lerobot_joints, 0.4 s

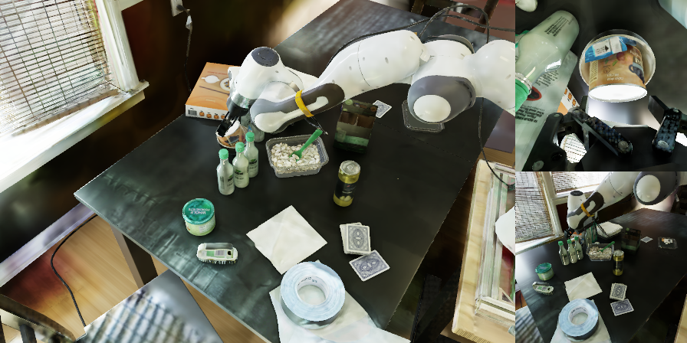R joints 2 67 -6 -59 -2 152 3, 877 -34 107, 42 -10 -90, 1 99 -11, 88. Camera 356 819 955, 30 -61 -73, -90 -44 0
{"j1.pos": 2.3, "j2.pos": 67.4, "j3.pos": -6.2, "j4.pos": -58.7, "j5.pos": -1.7, "j6.pos": 151.5, "j7.pos": 2.9, "grip.pos": 99}

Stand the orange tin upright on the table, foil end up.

{"j1.pos": 0.7, "j2.pos": 71.4, "j3.pos": -4.6, "j4.pos": -53.0, "j5.pos": -0.7, "j6.pos": 148.5, "j7.pos": 1.4, "grip.pos": 99}
